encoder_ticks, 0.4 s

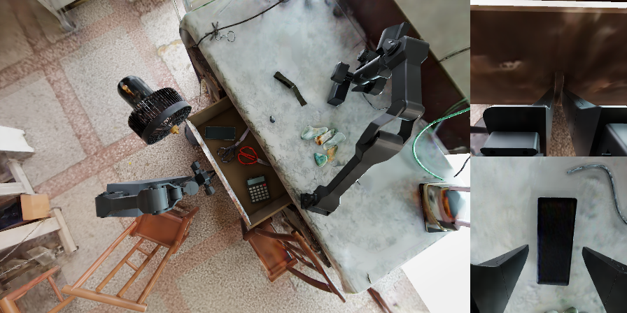R joints -17 138 127 -70 1 4, 484 -547 314, 15 -6 -99, -35 -94 0, 69. L joints -80 155 37 83 -17 -12, 118 27 90, 43 -72 -54, -85 -52 1, 7. Camera 133 -78 937, 8 -1 -100, 1 -100 1
1860,3617,3497,1251,2055,2090,69,1140,3807,2468,2994,1849,1906,7

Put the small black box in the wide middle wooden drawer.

1858,3635,3437,1328,2054,2089,70,1142,3808,2466,2990,1851,1907,0
